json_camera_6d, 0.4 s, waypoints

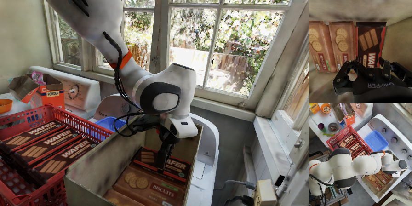R 34 219 540, -13 92 37, 39 -30 87, 75. Camera 482, 11 -92 -38
{"arm": {"position": [0.034, 0.219, 0.540], "rotation": [-0.912, -0.258, 0.318, 0.388, -0.296, 0.873], "gripper": 0.075}}

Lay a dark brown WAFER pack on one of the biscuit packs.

{"arm": {"position": [0.029, 0.223, 0.545], "rotation": [-0.914, -0.248, 0.321, 0.389, -0.313, 0.867], "gripper": 0.088}}
